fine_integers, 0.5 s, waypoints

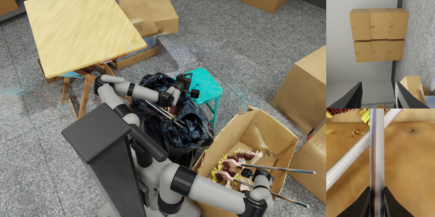R 408 -386 488, 13 -20 -97, 99 13 11, 14. L 493 220 791, 99 14 -9, -9 -2 -100, 34. Camera -227 -322 1695, 42 43 -80, 72 -69 0
40783,-38616,48776,19315,21726,-889,1359,49346,22019,79143,-13456,11590,-10703,3379

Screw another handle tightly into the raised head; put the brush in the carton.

40247,-37732,46862,19382,21805,-944,0,49344,22067,78879,-13538,11615,-10677,3508
